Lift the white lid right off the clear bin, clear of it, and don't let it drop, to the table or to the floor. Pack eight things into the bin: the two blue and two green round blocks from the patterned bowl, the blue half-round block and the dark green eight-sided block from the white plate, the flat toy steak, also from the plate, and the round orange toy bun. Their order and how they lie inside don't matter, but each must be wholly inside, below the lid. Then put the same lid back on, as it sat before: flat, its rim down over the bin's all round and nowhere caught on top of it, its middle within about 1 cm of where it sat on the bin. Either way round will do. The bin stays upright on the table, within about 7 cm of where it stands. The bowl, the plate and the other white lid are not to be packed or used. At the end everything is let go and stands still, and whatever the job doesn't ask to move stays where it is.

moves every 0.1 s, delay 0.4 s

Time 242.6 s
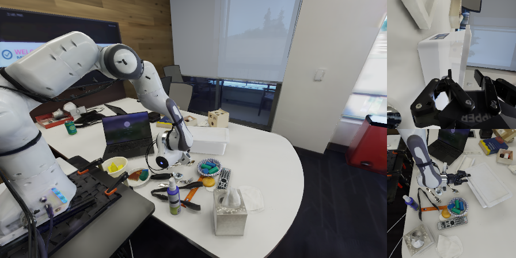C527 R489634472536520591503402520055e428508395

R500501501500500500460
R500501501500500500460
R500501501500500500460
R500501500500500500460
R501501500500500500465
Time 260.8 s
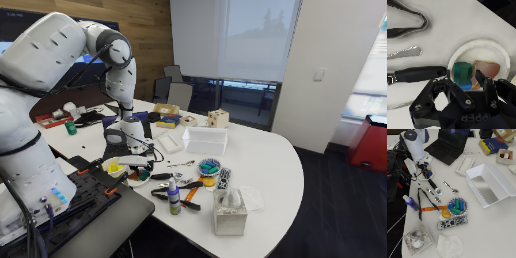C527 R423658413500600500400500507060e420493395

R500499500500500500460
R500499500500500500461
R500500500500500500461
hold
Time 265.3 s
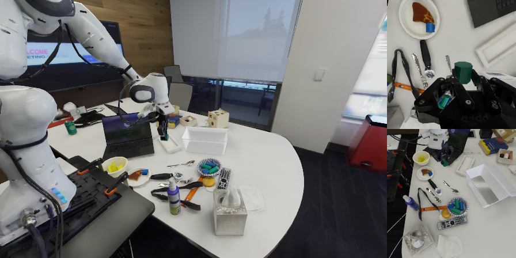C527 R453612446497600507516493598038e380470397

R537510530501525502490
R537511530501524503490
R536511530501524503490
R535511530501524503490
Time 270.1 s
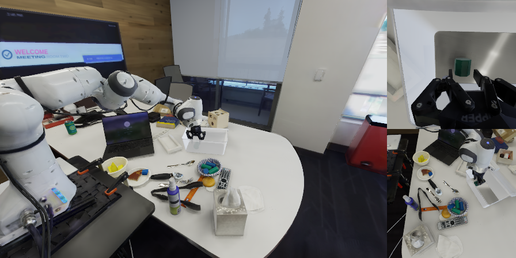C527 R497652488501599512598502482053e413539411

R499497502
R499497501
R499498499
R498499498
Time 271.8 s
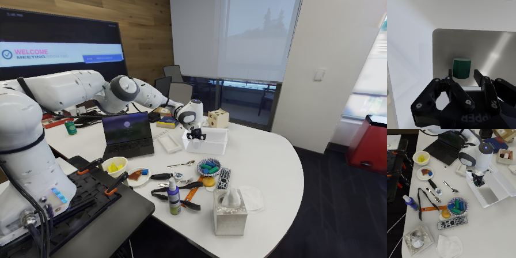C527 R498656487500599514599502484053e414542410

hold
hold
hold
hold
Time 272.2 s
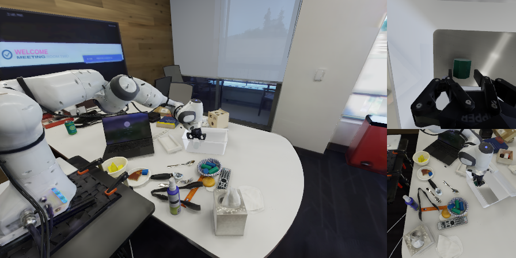C527 R498655488500599514599502484053e414541410

R500487500
R500475500
R500458500
R500446499
R498439497499501501492
R497437494498501501492
R489440485498501501494
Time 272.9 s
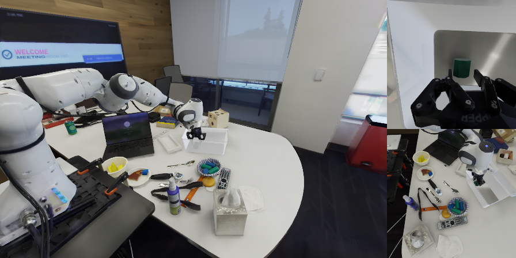C527 R498651488500599514599502485053e413537411

R481444477
R471461468497500500500
R463475462496499499500
R461485459496499499500e465443498
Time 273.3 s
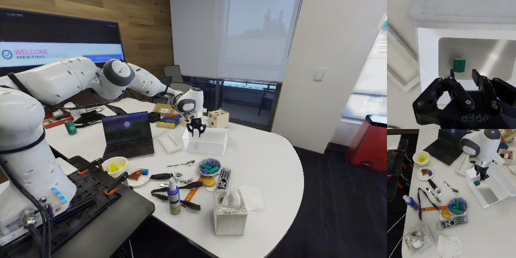C527 R498635490499599515599503484045e410526413

R463491458497499497500e467448495
R465492458497499497500
R466491459497499497500
R466490462498499497500
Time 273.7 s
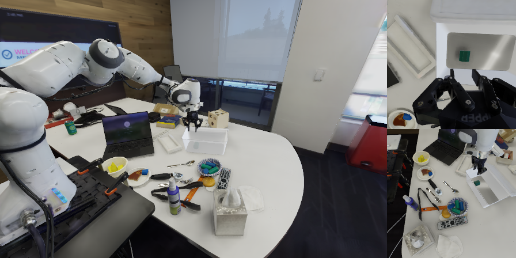C527 R490624484497599513599505485045e402510414

R468489463498499497500
R470488465498499496500
R472488465499499496500
R473488466499499496500
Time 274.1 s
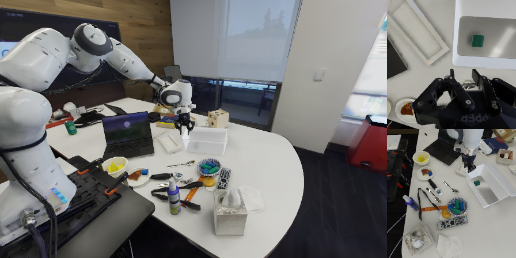C527 R475625471496599509599505487045e392497413

R475487467499499496500
R476486468500499496500
R478486469500499495500
R479486470500500495500
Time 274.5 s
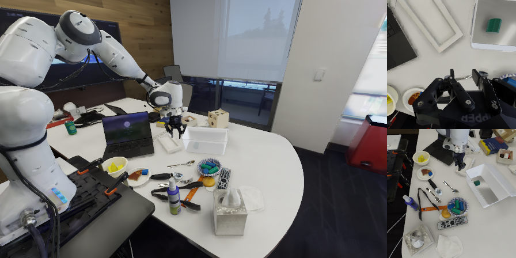C527 R462625461496600506599505489045e385488410

R479486471500500495500e488471477
R479486472501500495500e489472476
R480485473501500495500
R479487474501500496500
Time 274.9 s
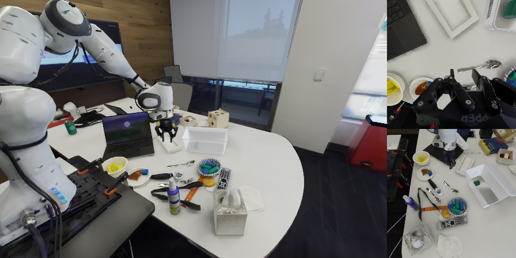C527 R451625452496600504599505491045e380481407

R479489476501500496500
R479490477501499496500
R480494479502499495500
R481498481502500495500
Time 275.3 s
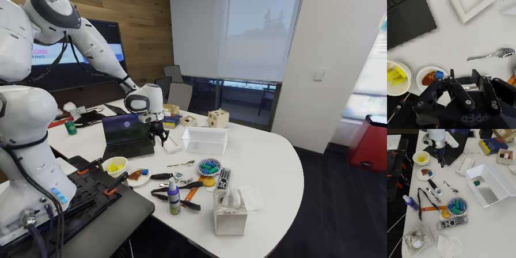C527 R439625439496600501600504492045e375474401

R484500484502501495500
R494498492503501496500
R501502499503501496500
R507505505504502496500
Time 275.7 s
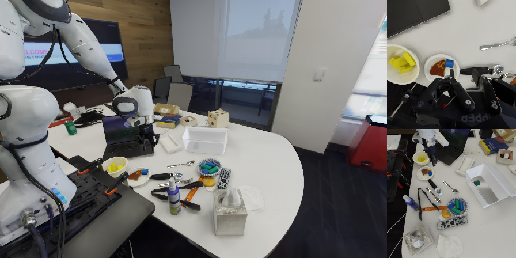C527 R427627429496600498600504494045e372470397

R510507507504502495500
R514508508504502495500
R517508508503503495500
R520508509503503495500
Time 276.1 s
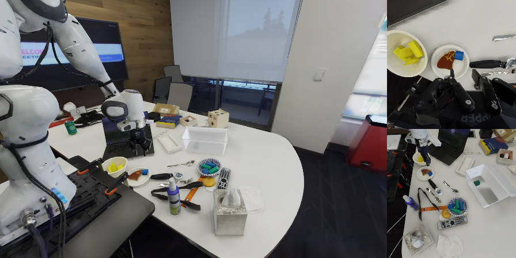C527 R420629423496600496600504496045e370468395

R521508510502503495500
R521508510502503495500
R521508510502502495500
R521508511503502495500
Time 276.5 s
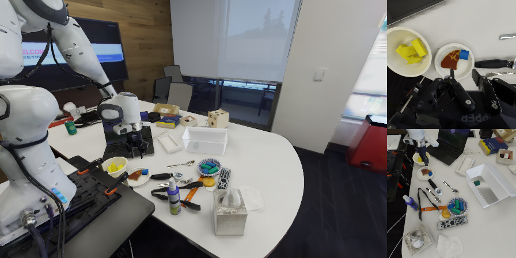C527 R416631421496600497600504496045e371469396

R522506512503503496500
R524504514502503496500
R525502515502503496500
R525501516502503495500
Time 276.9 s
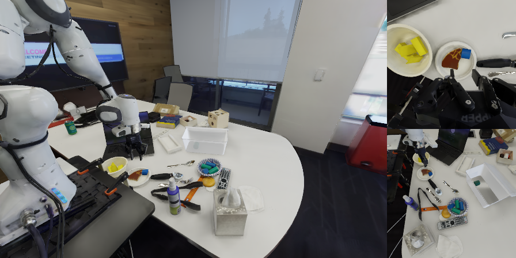C527 R415634419496600497600504496045e371470398

R524501516502503495500
R524501516502503495500
R522502514502503496500
R516502510501502498500
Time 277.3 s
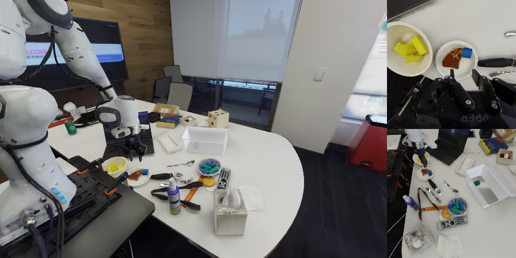C527 R414634419496600497600504496045e372471398

R509502505
R503501502
hold
R497499500
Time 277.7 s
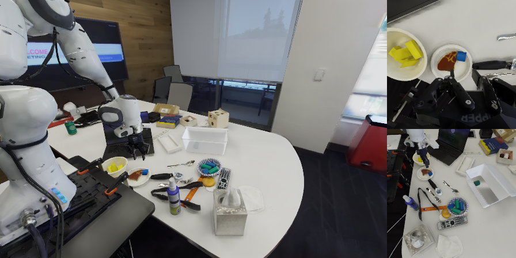C527 R419634422499600499600501495045e372472399

R497498499
R497498500
R497498500
R497498500
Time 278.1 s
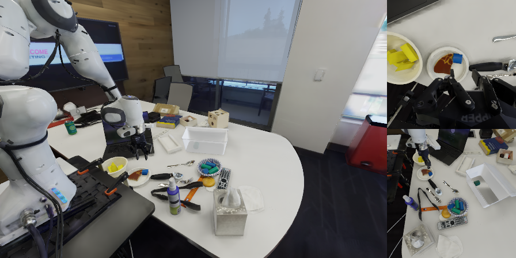C527 R421635423500600499600500494045e373473400

R497498500
R497498499
R497498499
R498498499
R499498498
R499498498
R499498498
R499498499
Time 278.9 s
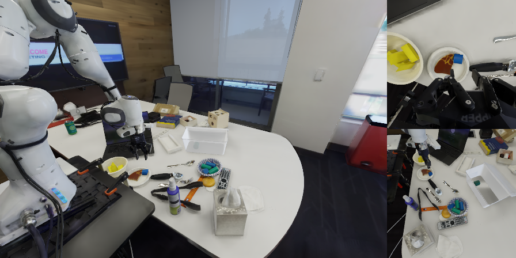C527 R421635423500600499600500494045e373473400

R499498500
hold
hold
hold
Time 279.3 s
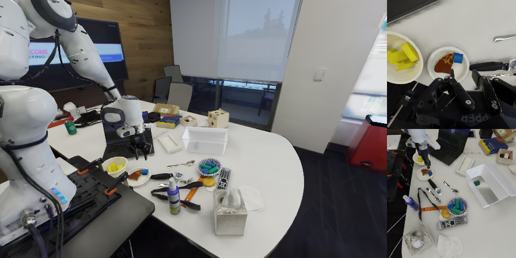C527 R421635423500600499600500494045e373473400

hold
hold
hold
R501514501500504499500
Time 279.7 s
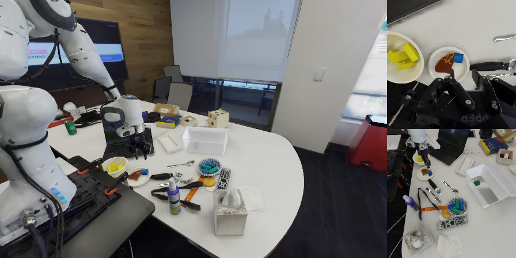C527 R420635423500600499600500494045e373473400

R502527503500509499500
R503539503500510499500
R507548504500509499500
R510543503499506498500
R511542502499503498500
R510539502
R508535503
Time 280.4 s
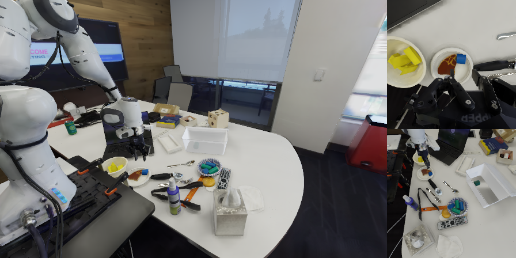C527 R418639423498600500599502485045e374476403

R507533502
R507530501
R506527501
R506522500
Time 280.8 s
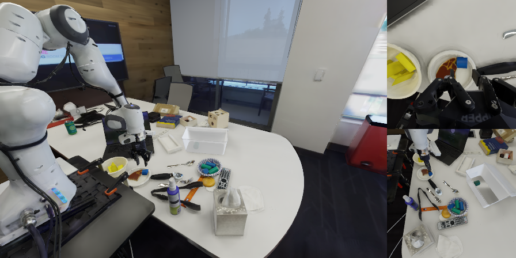C527 R420647423498600499598502482045e376482408

R505521500
R505521499
R504521499
R504522498
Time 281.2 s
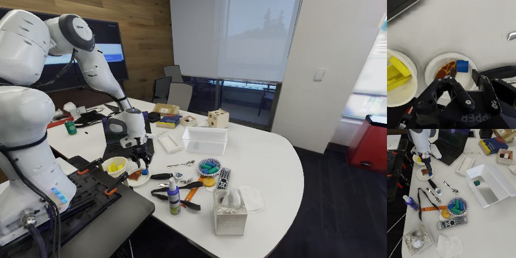C527 R420652424498600499598502483045e377487411

R504519498
R504517498
R504515498
R504513498
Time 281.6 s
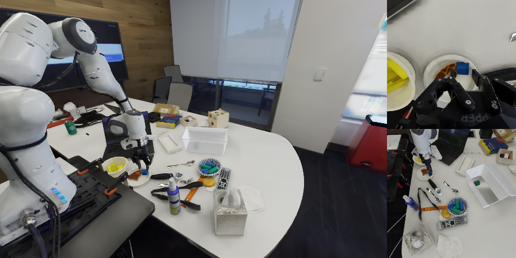C527 R420655424498600499598502483045e378490413

R504512498
R503512498
R503511497
R502509498
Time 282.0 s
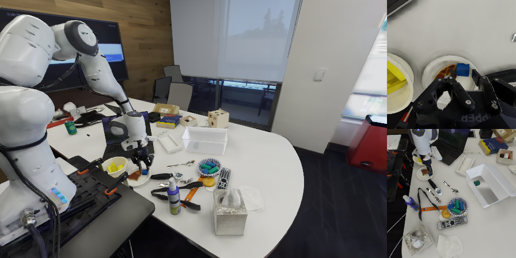C527 R420656424498600499598501483045e378491414

R502505499
hold
R499499501
R499498501
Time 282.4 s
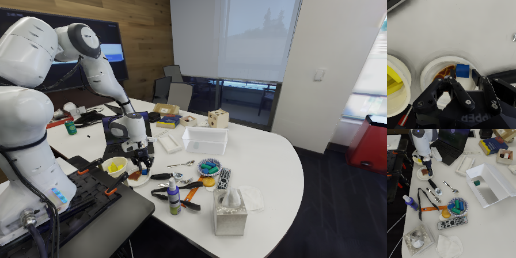C527 R421658424500600499598500483045e380493414

R499498500
R499498500
R499498500
R499498500
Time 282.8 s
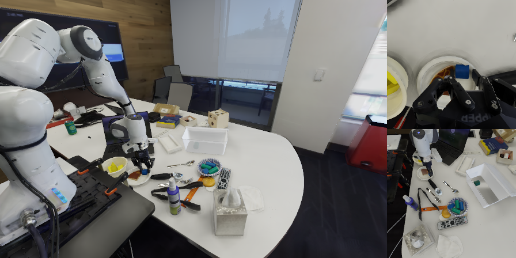C527 R422659424500600499599500483045e381494415

R499498500
R499498500
R499498500
R499498500
R499498500
R499498500
R499498500
R499498500
R499498500
R499499499
R499499499
R499499498500500500460
R499499498500500500460
R499499499500500500460
R500500499500500500467
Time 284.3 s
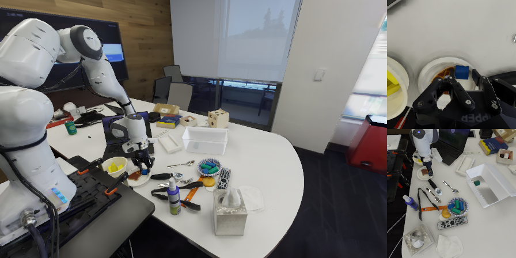C527 R422659424500600499599500483045e381494415

R500500500500500500469
R500500500500500500469
R501500500500500500469
hold
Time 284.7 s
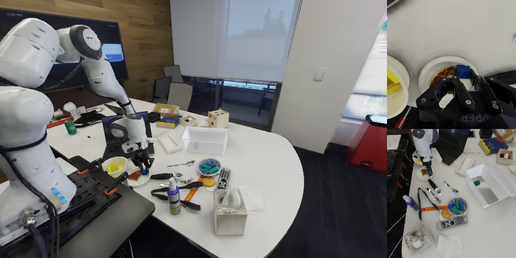C527 R421659424500600499599500483030e381494415

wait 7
R500487501
R500473501
R504454506502500500490
R506440511503501501490
R512430518505502502490
R516425522506502502490
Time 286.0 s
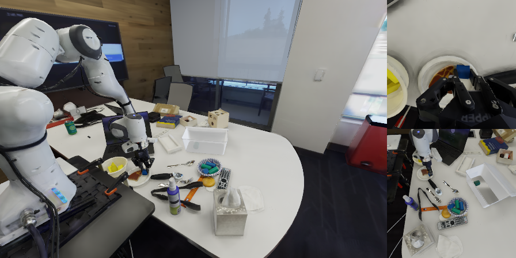C527 R422657424501600499599499484030e380491413

R521427527507502502490
R525431531507502502490
R527447532507502502490
R528461531506502502490
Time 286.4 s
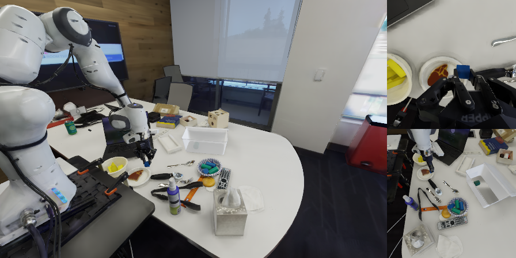C527 R428640429502600502599499485030e377480406

R530472532505502501490
R525483526
R529489529502502499490
R533492532503501499490
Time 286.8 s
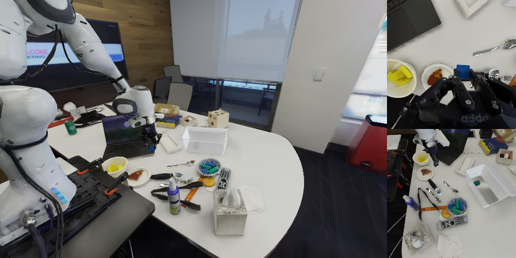C527 R435624437500600509599501485030e376470397

R539493536503501499490
R536497530
R539501530502501499490
R541504532502501499490e521522519
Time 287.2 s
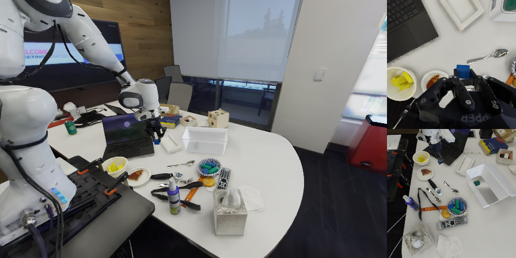C527 R441617445499599515599503485030e378468394

R544505537502501499490
R537507532
R538509533502500500490
R538511535502500500490
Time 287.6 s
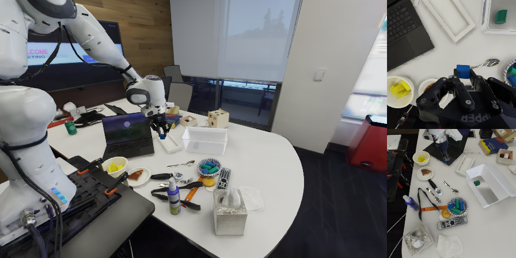C527 R449614452499598519599504484030e380469396

R541511539502500500490
R535511533
R537512534502500499490
R538513536503500499490
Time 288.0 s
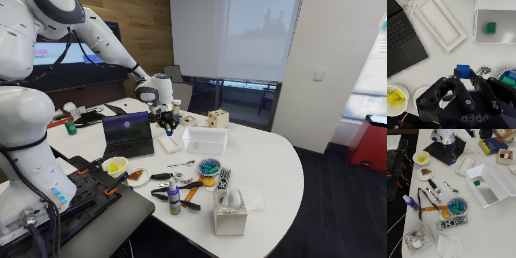C527 R458612460499598522599504484030e384473399

R540514540504500500490
R534514534503501501490
R535515535504501501490
R537516537504501501490
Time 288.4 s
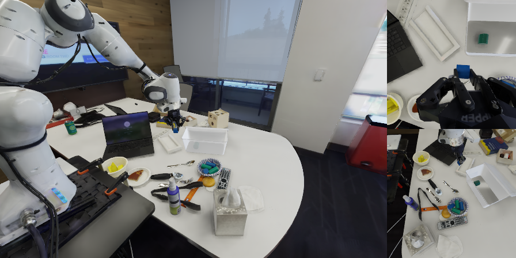C527 R468612469500597525599504485030e389479403

R540516542506501501490
R533517536505502501490
R534520536504502501490
R535522537503502501490
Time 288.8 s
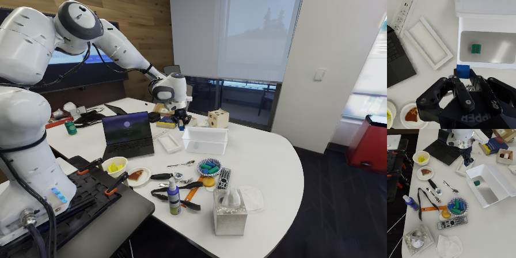C527 R476612477500596528599504486030e394486406

R538523542503502502490
R532523535503502502490
R532531533503502502490
R531539531504503502490
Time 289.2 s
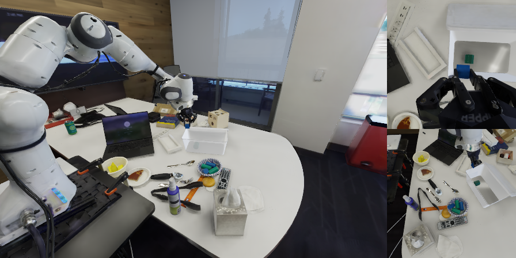C527 R485613485500595532599504487030e400493409

R528540530504503502490
R524549525503503502490
R519555521502502502490
R513561516502502502490
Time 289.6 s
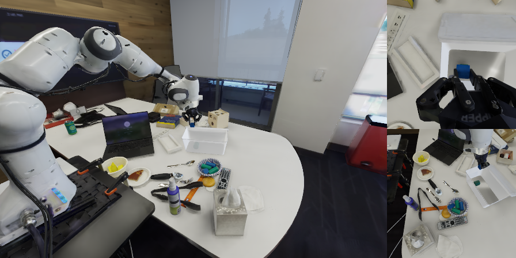C527 R493616493500594534599505487030e406504411

R509564513502503502490
R506564510502503502490
R506559509503503502490
R507549508503504501490
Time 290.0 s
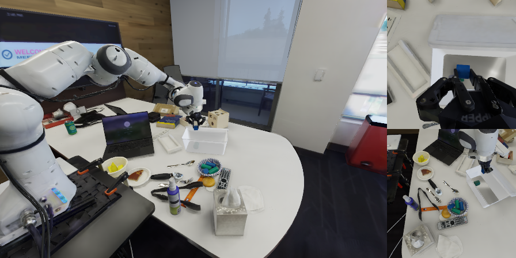C527 R498627498500594535599505488030e411517411

R508541508504504501490
R507535508504504501490
R507531507504504501490
R506529506504505501490
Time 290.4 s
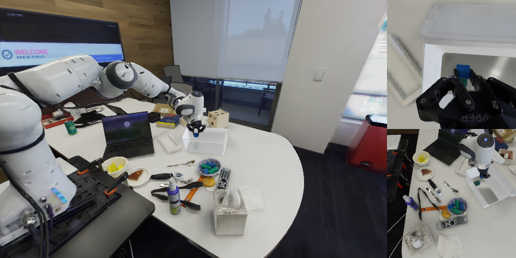C527 R498641498498594534599506489030e414529411

R505527505504505501490
R505525504503505501490
R505522504503504501490
R504522503503504501490
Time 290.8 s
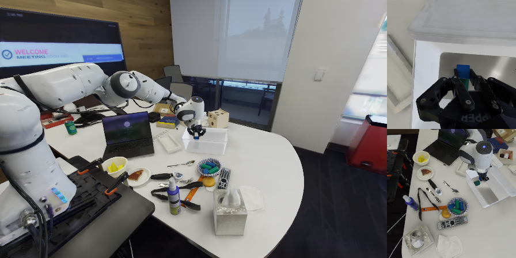C527 R498648499499594534599505489030e416537409

R504522502503504501490
R504521501503504501490
R504519501502504501490
R504517501502504501490
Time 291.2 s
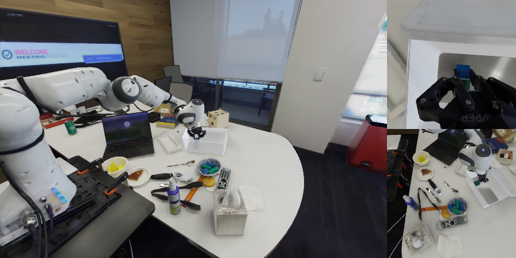C527 R498651500499594535599505489030e417541408

R503515500502504501516e509516489
R503514499502504501516e509513490
R504512498502504501516
R505510498502505501510
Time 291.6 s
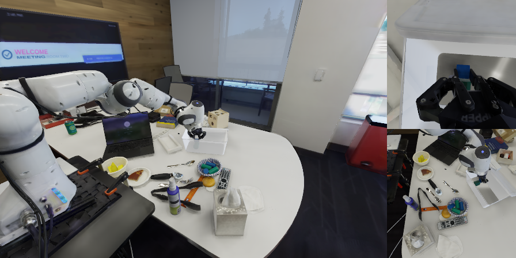C527 R499653500499594535599505489030e417544407

R504508498502504501500
R502507500
R500506501
R499503501
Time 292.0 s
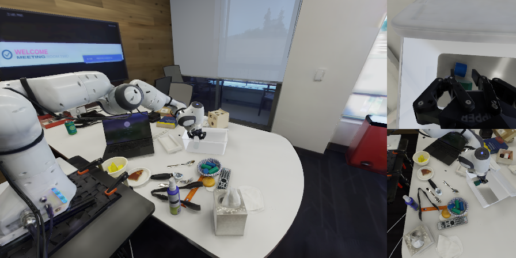C527 R499655500499593536599506487046e419546406

R499501501
hold
hold
hold
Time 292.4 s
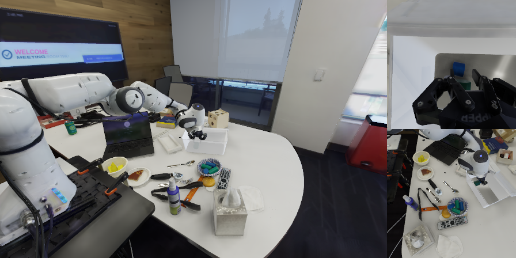C527 R500656500499593537599507485046e420547405

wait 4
R500487499
R500474499
R499457499
R497444497
R494436493
R491434488498498501500
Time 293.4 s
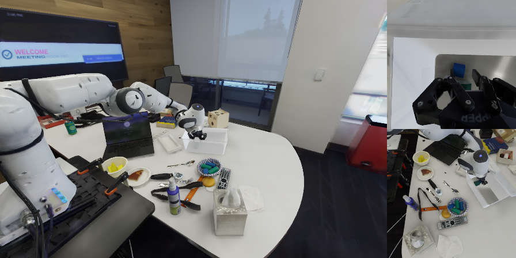C527 R500655501500593538599506485046e420545405

R492440469495497501539
R492446451492497502540
R492461439492497502537
R491472434492497503528
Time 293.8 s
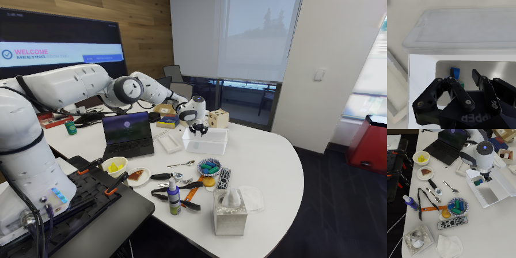C527 R503639503502592539598505483046e419533407

R490480434493497503520
R487487450495497503511
R487489452495497503500
R489489451494496502500
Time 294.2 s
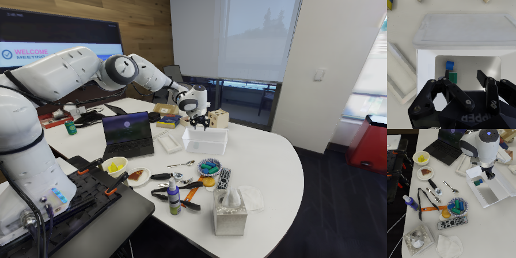C527 R505627495503593536599504483070e418518408

R493489446493496501500
R493489457495497501500
R493489456495497502500
R493489454495496502500
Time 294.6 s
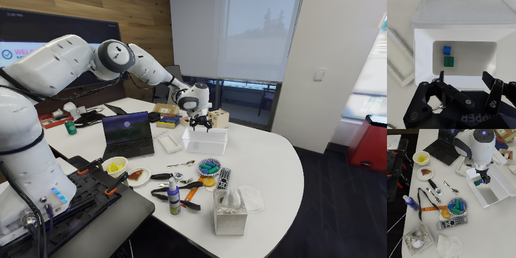C527 R506625480501595530599504484086e417507405

R494490448494496502500
R493490459496497502500
R493490457496497502500
R494490455496496502500
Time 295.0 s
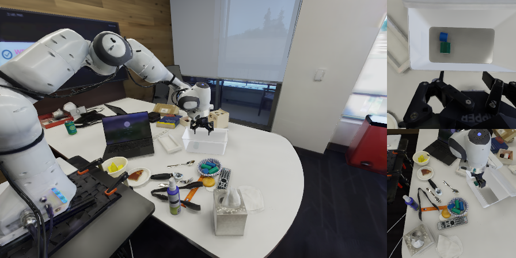C527 R507624468501597525599503484086e416503403

R495490449495496502500
R494490460497497502500
R494491459497497502500e500477486
R495492456497497502500
